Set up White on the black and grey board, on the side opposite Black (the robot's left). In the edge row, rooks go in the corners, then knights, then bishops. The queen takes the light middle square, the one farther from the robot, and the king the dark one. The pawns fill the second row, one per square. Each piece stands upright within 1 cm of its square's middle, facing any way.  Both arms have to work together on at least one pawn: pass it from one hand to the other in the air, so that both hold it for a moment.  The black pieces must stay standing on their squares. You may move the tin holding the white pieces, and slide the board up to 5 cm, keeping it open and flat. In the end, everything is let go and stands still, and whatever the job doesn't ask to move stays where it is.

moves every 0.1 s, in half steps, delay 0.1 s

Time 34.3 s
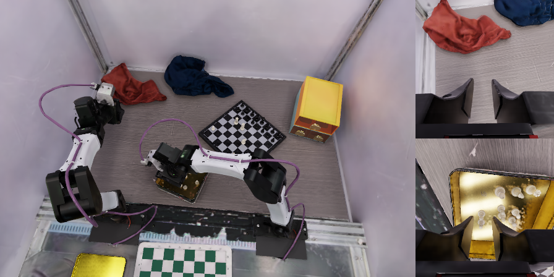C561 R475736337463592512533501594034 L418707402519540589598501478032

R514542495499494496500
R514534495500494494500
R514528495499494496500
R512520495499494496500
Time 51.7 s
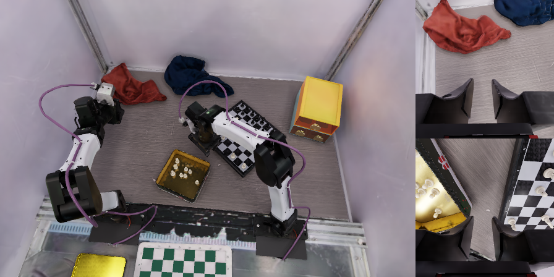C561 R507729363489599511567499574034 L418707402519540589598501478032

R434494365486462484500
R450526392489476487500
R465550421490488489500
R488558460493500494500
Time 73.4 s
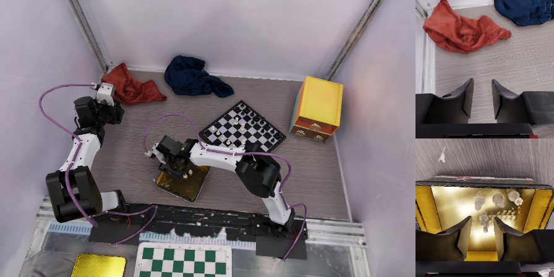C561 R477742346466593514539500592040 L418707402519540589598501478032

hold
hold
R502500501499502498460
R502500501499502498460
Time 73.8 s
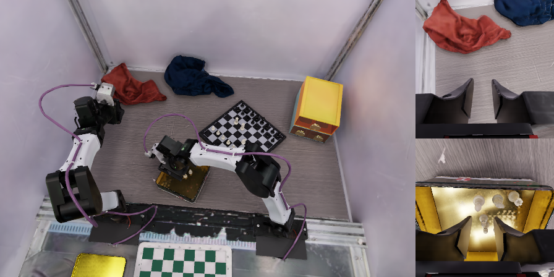C561 R477742346465593515538500592033 L418707402519540589598501478032

R502500501499502498474
R502498501498500499494
R502498501498500499494
R502498501498500499494
R502480501
R502462501
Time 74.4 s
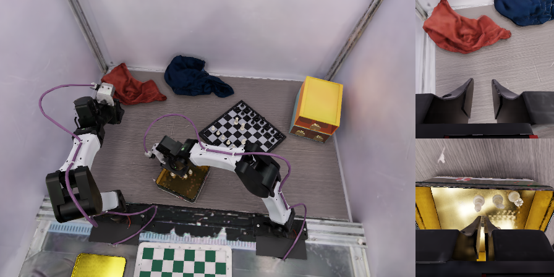C561 R477742346466593514538500592007 L418707402519540589598501478032

R515422500499506496494
R523384500499510496494
R553364520500520500494
R582354536503528505494
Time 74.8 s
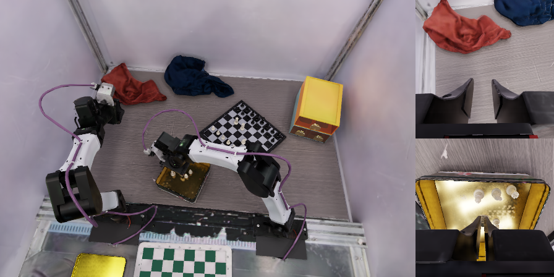C561 R478736346469594512539501592007 L418707402519540589598501478032

R622380556506536508494
R640406567508540508494
R653444565507542506494
R660476558502540501494
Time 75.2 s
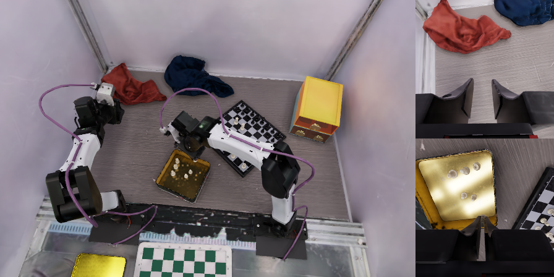C561 R495721356469593519555501584007 L418707402519540589598501478032

R657488557502538501494
R652486560503534503494
R644488564509530504494
R640492567513526507494
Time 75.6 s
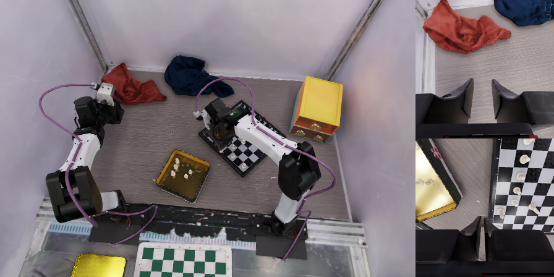C561 R521721368477594524574501568007 L418707402519540589598501478032

R597530550513518507494
R553562536513510507494
R510568517513500505494
R487556509511494505494
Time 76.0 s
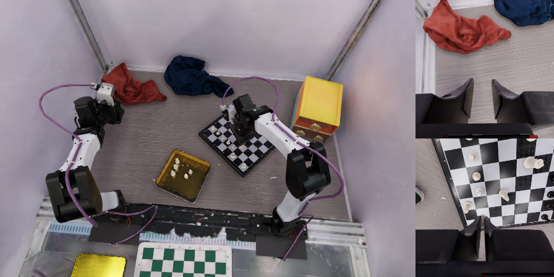C561 R540729374482595526583500556007 L418707402519540589598501478032

R483538516513494507494
R486530515511496505494
R487524509507496504494
R490518506505496503494
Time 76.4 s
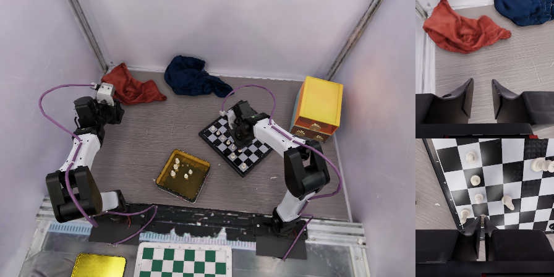C561 R540736374481594528583500556007 L418707402519540589598501478032

R490514506505496503494
R491514502505496503494
R492512500505496503494
R492510500
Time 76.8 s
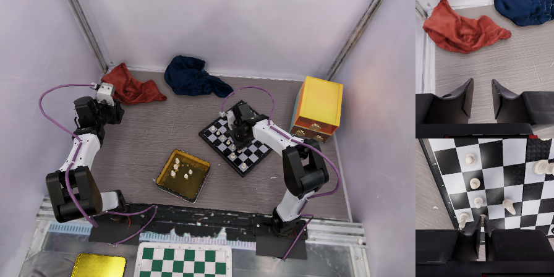C561 R539738375480594529582500557007 L418707402519540589598501478032

R492506500
R491504502
R492504500
R494502500
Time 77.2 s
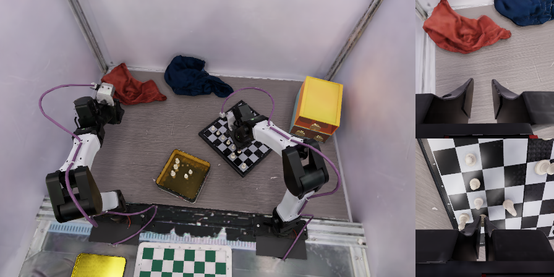C561 R539738375480594529582500557007 L418707402519540589598501478032

R494504498
R494500498
R494498500
R493494502
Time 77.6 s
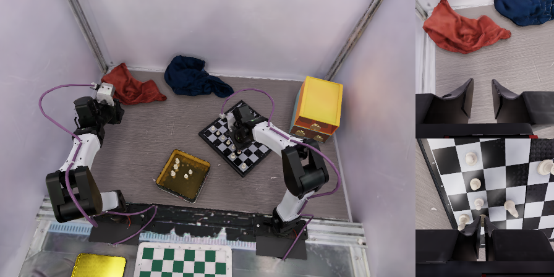C561 R539740374479593529582500557007 L418707402519540589598501478032

R495494503
R496494499
R498494499
R500494500
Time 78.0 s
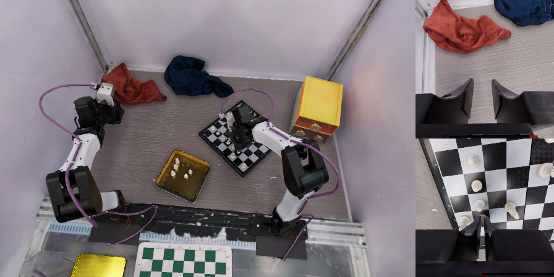C561 R539739375479593530581500558007 L418707402519540589598501478032

R500496500
R502496501
R502496501
R500496500
R500496500
R502496501
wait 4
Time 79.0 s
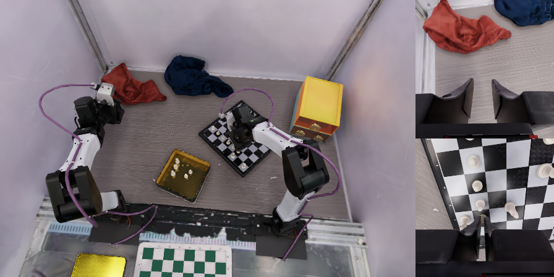C561 R538739375478593530581500558007 L418707402519540589598501478032

hold
R501500498498500499514
R501500498498500499514
R501500498498500499512
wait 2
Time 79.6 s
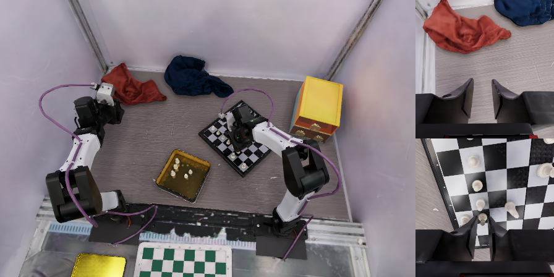C561 R539739374479593530581500558020 L418707402519540589598501478032

hold
hold
R499482502
R498466501
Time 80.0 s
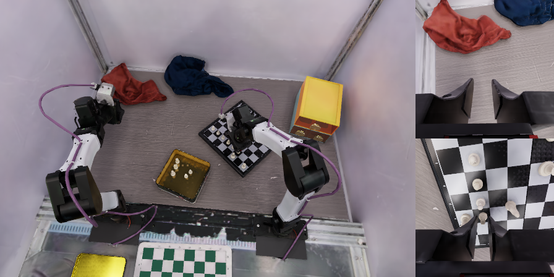C561 R539739374479593529581500558020 L418707402519540589598501478032

R491432494498490499500
R485398486498478499500
R440398468502454501520
R401416445502432501520
